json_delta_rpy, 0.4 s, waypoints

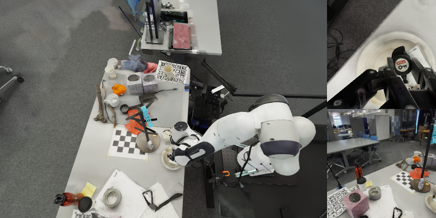R 459 7 90, -2 26 -97, 79 60 15, 31. Camera 538 254 1244, 2 -46 -89, -100 -4 0

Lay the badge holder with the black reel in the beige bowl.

{"arm": {"position": {"x": 6.7, "y": 0.1, "z": -8.1}, "rotation": {"roll": -0.9, "pitch": -0.9, "yaw": -0.1}, "grip": 0.00}}
